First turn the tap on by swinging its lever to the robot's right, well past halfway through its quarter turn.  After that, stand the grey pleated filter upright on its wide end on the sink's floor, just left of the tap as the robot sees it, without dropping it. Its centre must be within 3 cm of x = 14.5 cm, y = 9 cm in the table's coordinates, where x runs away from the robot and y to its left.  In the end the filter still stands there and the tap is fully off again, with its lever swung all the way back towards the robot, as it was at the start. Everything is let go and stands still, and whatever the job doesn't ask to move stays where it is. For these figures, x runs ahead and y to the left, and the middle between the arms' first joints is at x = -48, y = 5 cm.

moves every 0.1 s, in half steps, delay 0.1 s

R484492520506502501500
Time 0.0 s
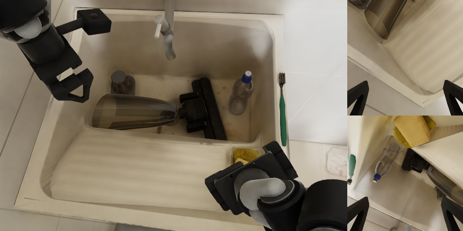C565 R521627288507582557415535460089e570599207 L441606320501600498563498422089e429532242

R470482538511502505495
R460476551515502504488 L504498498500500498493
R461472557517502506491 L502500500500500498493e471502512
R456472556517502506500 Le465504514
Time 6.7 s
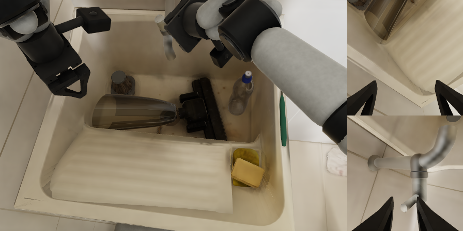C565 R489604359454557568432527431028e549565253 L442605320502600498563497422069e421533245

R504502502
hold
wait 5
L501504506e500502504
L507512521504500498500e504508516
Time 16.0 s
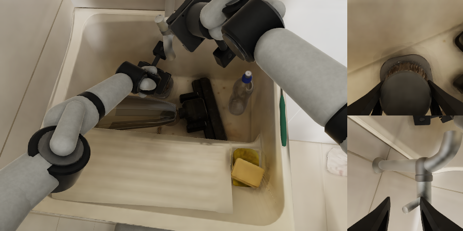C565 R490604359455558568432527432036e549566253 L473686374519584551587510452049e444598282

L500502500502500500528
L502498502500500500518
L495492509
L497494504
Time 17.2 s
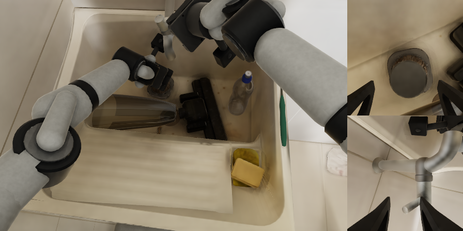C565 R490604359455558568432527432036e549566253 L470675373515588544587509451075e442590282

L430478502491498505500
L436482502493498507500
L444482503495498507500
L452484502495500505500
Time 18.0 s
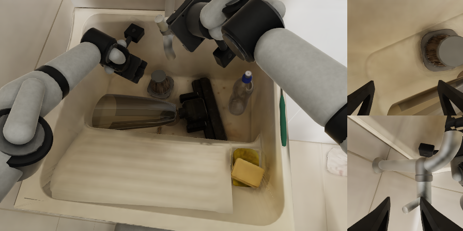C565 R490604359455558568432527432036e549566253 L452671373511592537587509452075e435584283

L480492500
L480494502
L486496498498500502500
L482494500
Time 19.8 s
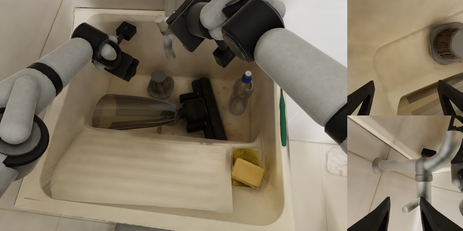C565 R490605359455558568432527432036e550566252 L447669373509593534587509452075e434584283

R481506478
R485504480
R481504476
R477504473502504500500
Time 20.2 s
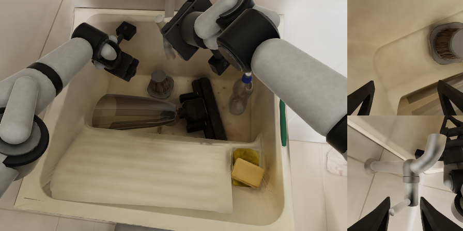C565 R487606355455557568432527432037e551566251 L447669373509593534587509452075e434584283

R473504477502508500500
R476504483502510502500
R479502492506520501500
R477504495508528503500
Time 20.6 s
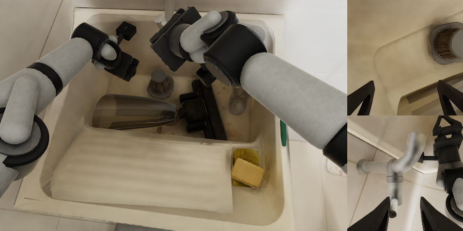C565 R483607352461555574425528439037e552566250 L447669373509593534587509452075e434584283

R477506497510534503500
R477508497510534503500
R482508498506520501500
R484508498504514502500
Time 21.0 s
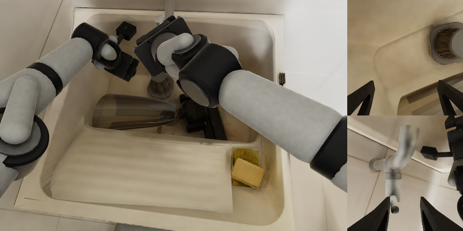C565 R479608352477550584414530459037e551566250 L447669373509593534587509452075e434584283

R486508500504520503500
R486508500504518502500
R484510498502508502500
R481510496502504502500
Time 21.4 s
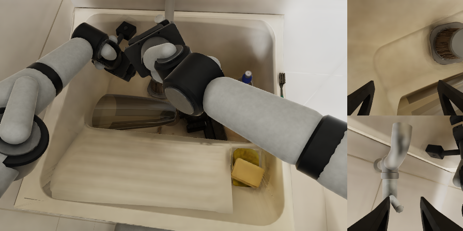C565 R478608352486547587410530470037e549566252 L447669373509593534587509452075e434584283

R481510496500504500500
R481510496
R483510496
R483510494
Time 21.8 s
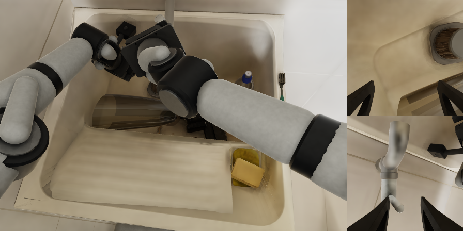C565 R478608352489546588408530473038e549566252 L447669373509593534587509452075e434584283

R483510494
R483510494
R483510494
R483510494
R483510494
R485510490498494500505
R486510486496492500505
R496494464496492500505
R506478447
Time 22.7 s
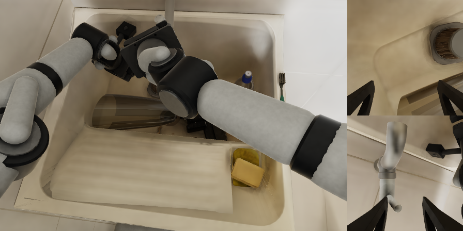C565 R477608350487547587409529471043e550566251 L447669373509593534587509452075e434584283

R508476449
R511472473
R510478483
R506486483
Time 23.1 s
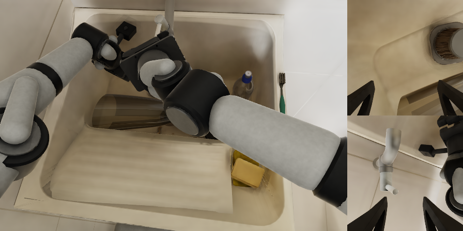C565 R478605342485548586409528468044e554566246 L447669373509593534587509452075e434584283

R506486485
R507486489
R507486489
R505486487
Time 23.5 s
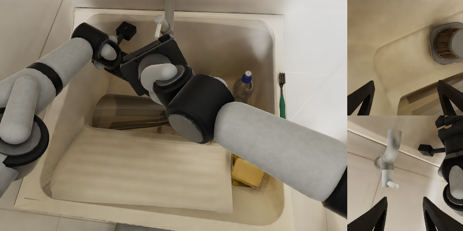C565 R478604339484548586409528468044e555566244 L447669373509593534587509452075e434584283

R505488489
R503492496
R504494500e504510500
R502494500e502510502
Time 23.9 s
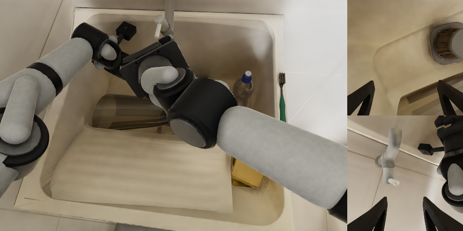C565 R478602337484548586410529468044e556566243 L447669373509593534587509452075e434584283

R504498502
R509500505
R506500503
R502500502
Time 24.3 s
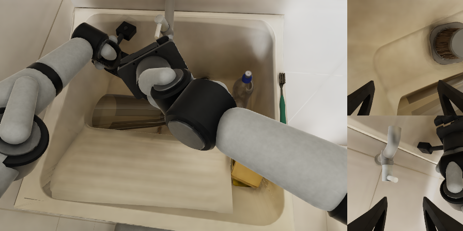C565 R478602337485548587410529468044e556567243 L447669373509593534587509452075e434584283

hold
hold
hold
hold
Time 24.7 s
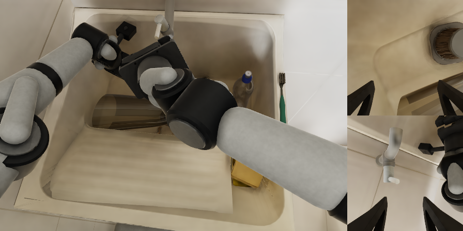C565 R479602338485548587410529468044e556567243 L447669373509593534587509452075e434584283

hold
hold
hold
hold
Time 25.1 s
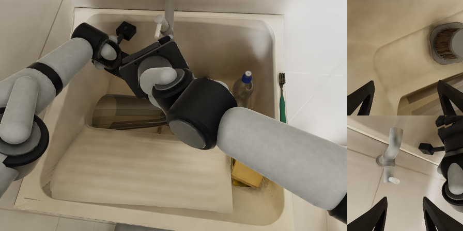C565 R479602338485548587410529469044e556567243 L447669373509593534587509452075e434584283

hold
hold
hold
hold
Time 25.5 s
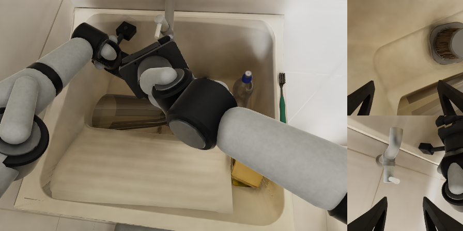C565 R479602338485548587410529469044e556567243 L447669373509593534587509452075e434584283

hold
hold
hold
hold
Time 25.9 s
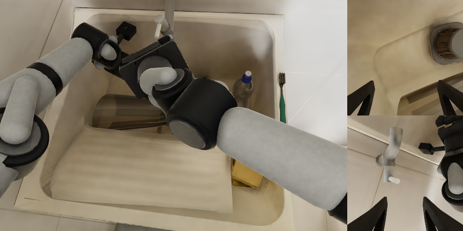C565 R479602338485548587410529469044e556567243 L447669373509593534587509452075e434584283

done
